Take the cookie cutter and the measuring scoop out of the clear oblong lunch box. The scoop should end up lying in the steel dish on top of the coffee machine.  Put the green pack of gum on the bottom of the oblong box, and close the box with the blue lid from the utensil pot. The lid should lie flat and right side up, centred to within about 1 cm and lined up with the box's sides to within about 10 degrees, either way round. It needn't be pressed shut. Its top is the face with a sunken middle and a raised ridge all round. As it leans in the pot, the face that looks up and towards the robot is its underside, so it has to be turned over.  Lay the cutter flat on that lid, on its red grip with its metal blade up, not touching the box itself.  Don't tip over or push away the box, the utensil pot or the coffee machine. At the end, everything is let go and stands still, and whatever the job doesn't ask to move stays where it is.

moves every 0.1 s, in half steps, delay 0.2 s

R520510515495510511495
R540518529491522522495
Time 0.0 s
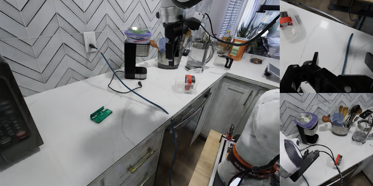C532 R541555400522597510460518410087e621488318

R558526543486532533491
R568530550486538540495
R572528547485538541491
R569528542487536542495
R566528540487534542490
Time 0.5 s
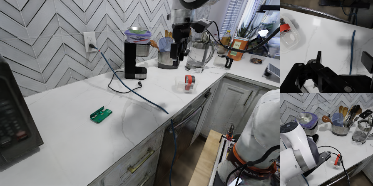C532 R549559407510599500445506417077e623488317

R564528539487532542495
R561528540487532542491
R560526542487534542495
R560526544487534542490
R561526547487534542495
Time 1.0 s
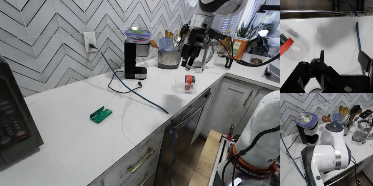C532 R563565416485598491427483434064e629490316

R560526549489534541491
R561526551489534541494
R560528553488534540491
R560530555488534538495
R561532558487536538492
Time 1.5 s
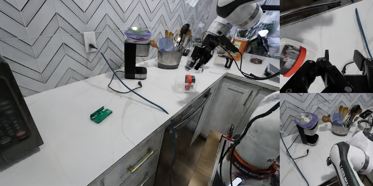C532 R574569424461591489422460453051e632491316

R562532560487536538495
R564530561487536536490
R566528564487534536495
R562524565489532532490
R553520561490528528495
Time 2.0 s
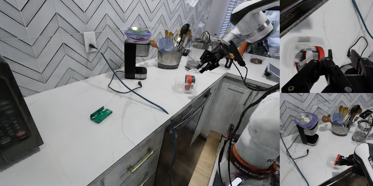C532 R587576433434575493427434480038e633490322

R542516550490522524500
R527506535494512515500
R523504529495508513495
R518500525495506511495
R519500523497506512500
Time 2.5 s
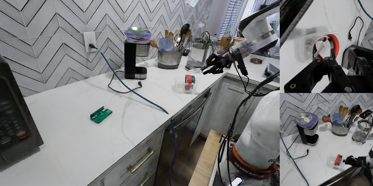C532 R596580441422563503437422497030e630489331

R519500521497504512500
R518498518498504510500
R517498518498504510500
R517498518499504508500
R515498517499504508500
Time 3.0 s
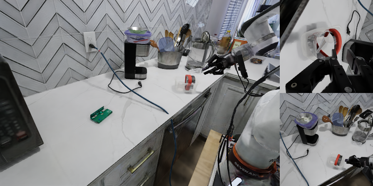C532 R599581445418558506442418503026e627488336

R510496513
R505496509
R502492505
R500490504
R500488504
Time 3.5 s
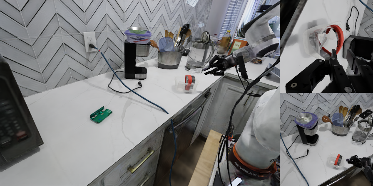C532 R601583446417555508445417506026e623488340

R501488503
R503492503
R501496503
hold
hold
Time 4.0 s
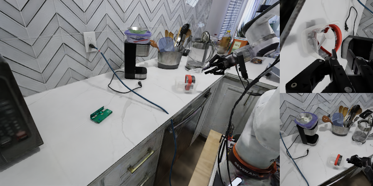C532 R601581447416554507446416505026e622488341

hold
hold
hold
hold
hold
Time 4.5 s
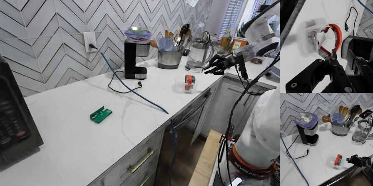C532 R601582447416555507446416505026e621488343

R477514499501500509500
R452532500501502518500
R435550499501504520495
R432568498500504515495e385512584
R442568498498502506500
R455560499
R463548500
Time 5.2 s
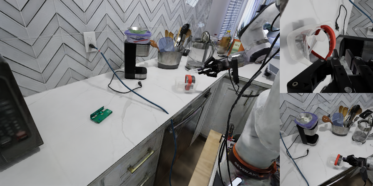C532 R592584448410542510458409503021e613488349

R466536499
R477524497498500499494
R487518495497500501494
R496514494e512498496
R499510493e515498495
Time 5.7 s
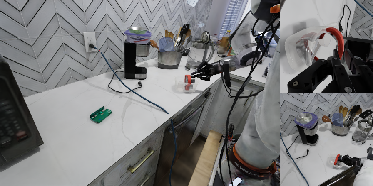C532 R585590449410544509457410504017e603490355

R500508494
R502506494
R500504494
R500504494
R500502496
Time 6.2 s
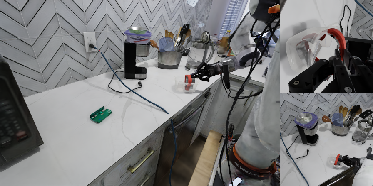C532 R584591448410543509457410504014e602490356

R500502496
R495500496
R491496496
R486492496501500498495
R482488497498500499495
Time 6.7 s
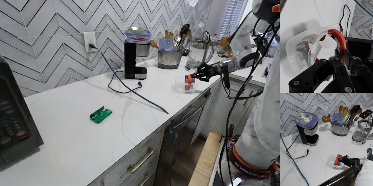C532 R584591448410543509457410504015e604490355

R479484498498500499486
R477482497496502500490
R479478498495502496493
R479476498493502491500
R476468496493502480500
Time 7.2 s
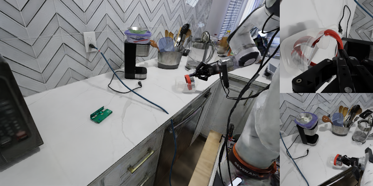C532 R582590448411544509456410502003e610489350

R473462497493504471500e601502414
R473454497493504465497
R476448495493504460497
R490442494491506459497
R499442491490506461497
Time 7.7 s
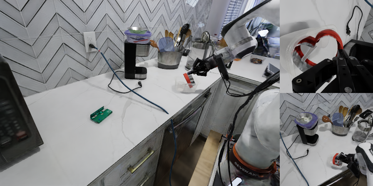C532 R578586448421561508439421503003e624488338

R514432493490506468497
R526424495489506474497
R523448497490506483497
R516476493486504492497
R507504488484502496497
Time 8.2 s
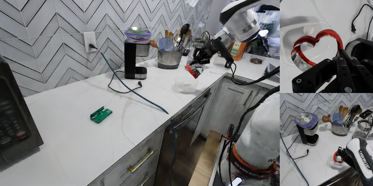C532 R579571449437577510423437503003e629489326

R501520487484502498497
R498522488484500498497
R498522488484500498497
R499520491486500496497
R503514499491500496497
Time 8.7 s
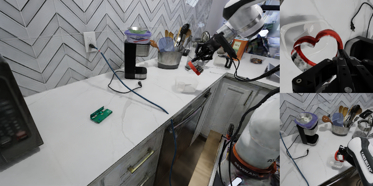C532 R580568448438578510422438505003e629489324

R503506503
R502500505
R500498504
R499496502
hold
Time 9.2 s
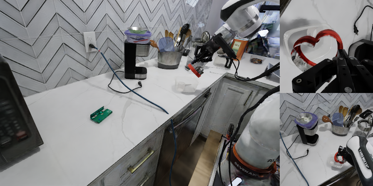C532 R580571447440580506421440508003e627488326

R496498498
R496498498
R497498497
hold
hold
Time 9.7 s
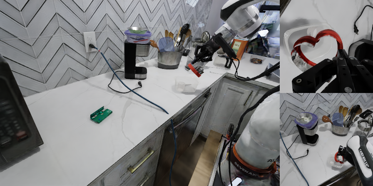C532 R580570448440580506420440508003e627488327

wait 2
R491506516504492491497
R484516534507482479497
R477524551509474467497
R473532565511468459497
R474538574510466454497
R474542578510464454497
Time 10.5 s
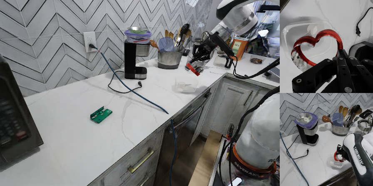C532 R578570450446584504416446501003e625488330

R476542579508464454497
R479540578508464454497
R479540576508462454497
R479540576508462454497
R478552575508464456497
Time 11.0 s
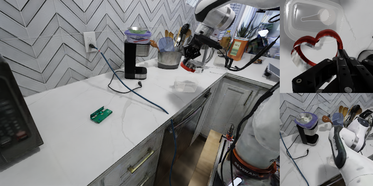C532 R573575461469595502407470480003e611487343

R477566577507464457497
R479584571507468462497
R482596570506470466497
R483598567507474473497
R489598558507480479497
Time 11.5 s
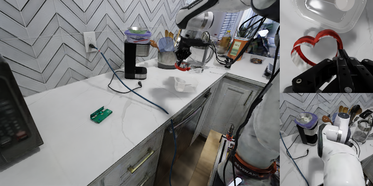C532 R568584472493600503408495462003e596491354

R493592549504484484497
R495582537505486489497
R496570531503488493497
R496560524503492497497
R496550520503492499497
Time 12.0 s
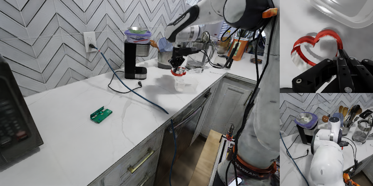C532 R566598478505600505411507454003e585496361

R495546517504494502497
R494542515503494503497
R494542510500494504497
R494544508500494504497
R496544509500496504497
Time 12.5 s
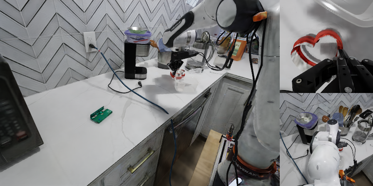C532 R566604480508600506412510453003e582498364

R496542509502496505497
R497538507502496505497
R497532507502496505497
R498528506500496504521
R498526506500496506521
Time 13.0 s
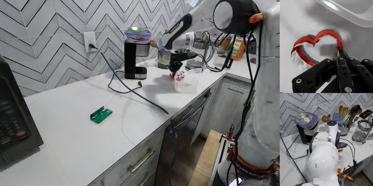C532 R566606480508599506412510453003e580499365

R498526506500496506518
R500524504500496504509
R501518503
R499510502
hold
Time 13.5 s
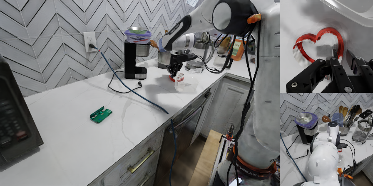C532 R566609481506600506413508452023e580500366

hold
R498496499
R500496500
R500496500
R500496500
R500496500
R500496500
R500496500
R500496500
R500496500
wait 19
R501454498
R501406498
R503380493502494501500
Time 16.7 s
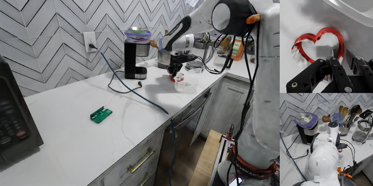C532 R565610481505600506413508451023e581500366

R504372484503488503500
R509406467505478509500
R515442452506466511500
R523476438507456514500
R527496429509452515500
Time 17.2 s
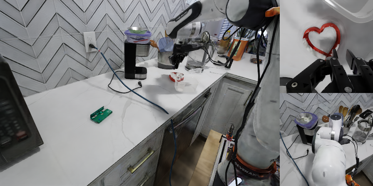C532 R566591479501600508416505446023e588494360

R525502428512450518500
R524502427514448519500
R523500429516448519500
R520496430515448521500
R518496436515450521500
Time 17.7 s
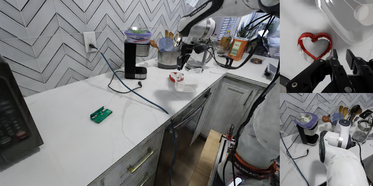C532 R571589468489599508435499424023e601489350

R515496443515456521500
R510496454514464519500
R503498471512476514500
R501498481510482513500
R499498487511484511500
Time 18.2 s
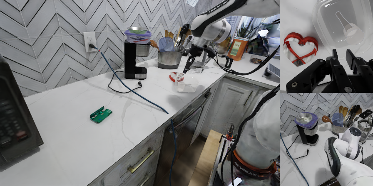C532 R576589456477597507459497409023e614487340

R502500490511484509500
R502500490510486508500
R502500490510486508500
R502498490509486510500
R500498494510488508500
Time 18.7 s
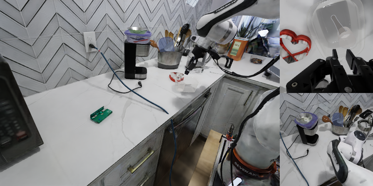C532 R577588452471596506470497405023e619487337

R499498497508492508500
R497498503507496505500
R495500507505498504500
R494500508506500502500
R494502508
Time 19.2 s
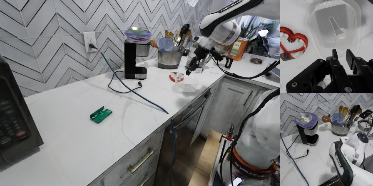C532 R578588450468595506475498403023e622487335

R494502508
R497502507
R498500504
hold
hold
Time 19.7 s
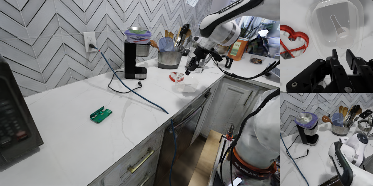C532 R577588451467594508475500403023e623487335

hold
hold
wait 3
R488528502500496500500
R479552504500494500500
R479556504500494500500
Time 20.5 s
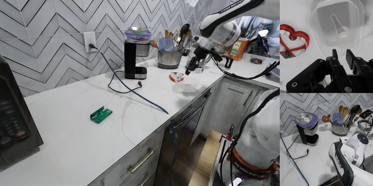C532 R577588451467594508476500403023e623487335

R482564508499494497500
R486562512500494496500
R490552513500494496500
R495548513500496494500
R499542513
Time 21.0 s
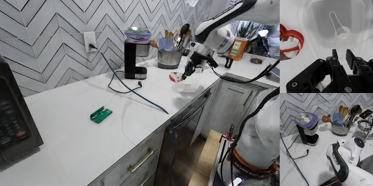C532 R573597450464593507479500402023e619487339

R500534511
R502530512
R501528509
R501526509
R501528509
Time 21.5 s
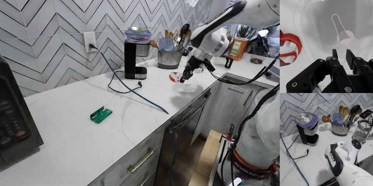C532 R572603451465594507481500402023e614487342

R501522507
R503516508499500497494
R503510508499500497494
R503508508
R503506508
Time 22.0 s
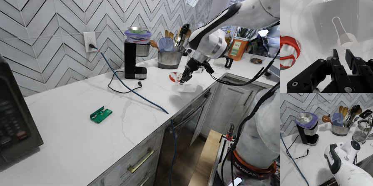C532 R571606451465594507481500402019e612487344

R501506507
R501504507
R501502509
R501500509
R500498506
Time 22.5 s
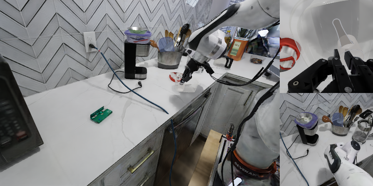C532 R572607451466594507481500402017e611487345

hold
R501496498500500500482
R500492496500500500482
R500492496500500500486
R500494496500500500493
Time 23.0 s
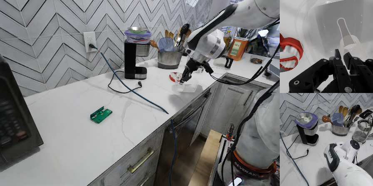C532 R572607452467594507481500402010e610487345

R500494494497500501493
R500494494497500501493
R500494494
R500494494
R500494494
R500496494
R502496496
R503498497
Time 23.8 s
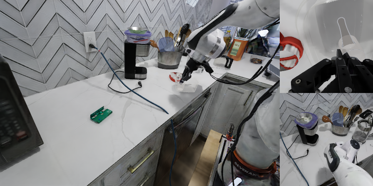C532 R571606452466594507481500402007e610487345

hold
hold
hold
hold
hold
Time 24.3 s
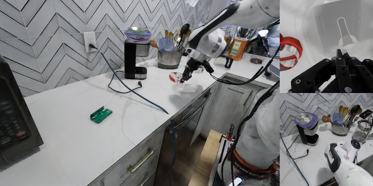C532 R572606452466594506481499402007e611487345

R507464499
R516426498
R515390500502502501493
R511368500502504505493
R487362501504514506493
R466364503504520506493
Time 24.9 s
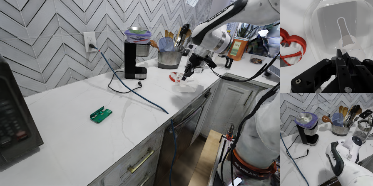C532 R575597452469595506480499402006e616487341

R439368507503528503493
R422374511501534503493
R413378516501538503493
R412382520500540500493
R413384522500540500493
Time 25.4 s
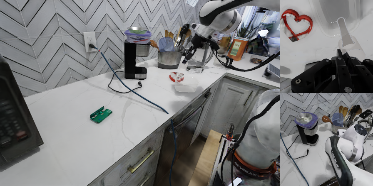C532 R568570454466593513464500407006e624487332

R414382525500540500493
R413382527500542500493
R414384529500542500493
R411388532499542497493
R407392535499540497493
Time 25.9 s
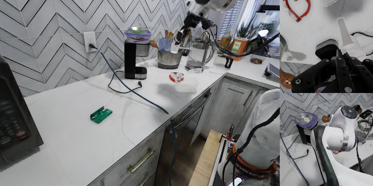C532 R553545456469592523441500419006e621487330

R401400546499538497493
R396408552499536497493
R395434560497526497493
R394454567497520497493
R399472566498514495493
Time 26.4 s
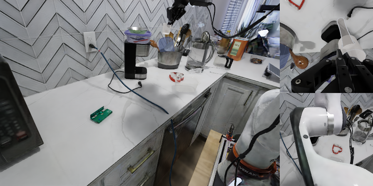C532 R539522460474591531422499437006e612486335

R396488569497508497493
R389494569
R386500566
R404504555
R414508551
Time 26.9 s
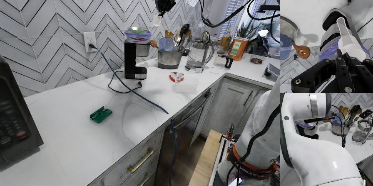C532 R526515469479592533417501445006e598488345

R424508547
R429508542
R433508537
R437510532
R442512530
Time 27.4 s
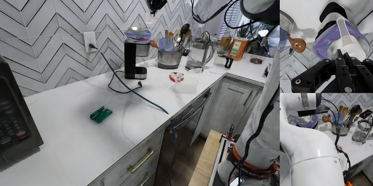C532 R517514476479592533416501445006e587493355

R446514525499494502493
R449516524499494502493
R450516522497494503493
R450516521497494503493
R454516518497494503493
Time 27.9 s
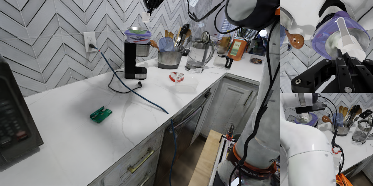C532 R513513480480592534416502446006e582496360

R459518515497494501493
R461520510497494501493
R464520509497494503493
R465520507498494504493
R467520506498494504493
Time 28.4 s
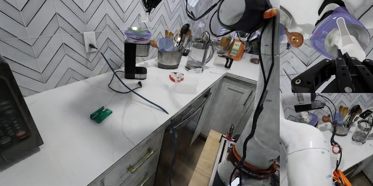C532 R511513481480592534416502446006e580498363

R474518506499494502493
R480512507
R487504505
R496498505
R501494503
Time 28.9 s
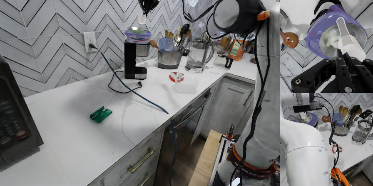C532 R507515482479592532417500445006e578500364

R502494501
hold
hold
hold
hold
